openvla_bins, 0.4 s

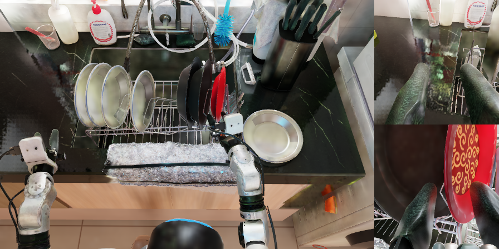R 89 -25 880, -32 -74 59, 95 -22 24, 30. L -380 27 795, -24 -74 63, 97 -19 15, 30. Camera 864, 1 -48 -88

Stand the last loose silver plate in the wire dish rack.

142 152 110 129 138 119 102 128 128 128 128 128 128 102
